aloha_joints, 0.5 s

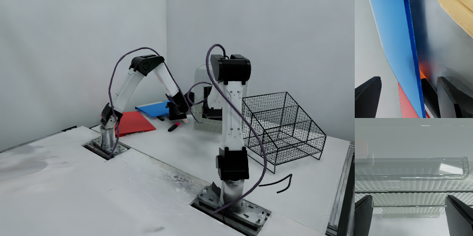R joints 39 109 49 43 24 7, 404 -19 108, 91 29 -28, 30 -95 0, 66. L joints -14 127 69 1 -60 34, 439 323 37, 52 74 -43, -22 -36 -90, 50. Camera -548 -538 516, 72 58 -37, 63 -78 0
[-0.241, 2.222, 1.204, 0.013, -1.050, 0.594, 0.56, 0.683, 1.894, 0.855, 0.745, 0.421, 0.124, 0.73]

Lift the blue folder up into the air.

[-0.243, 2.240, 1.205, 0.045, -1.058, 0.589, 0.56, 0.679, 1.901, 0.862, 0.752, 0.406, 0.116, 0.62]
